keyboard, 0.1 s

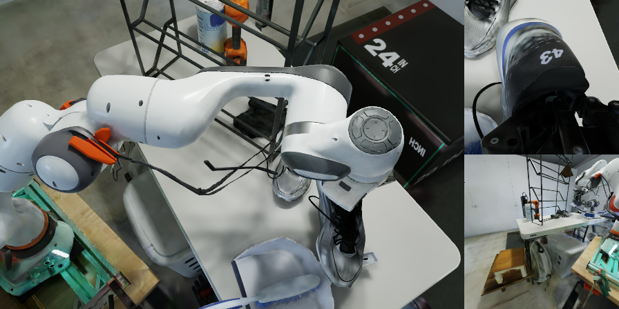R 281 729 346, 25 95 21, 97 -26 0, 15. Camera 947, 0 86 51, 100 0 0

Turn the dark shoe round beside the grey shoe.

> d4 f2 w3 i2 e5 x15
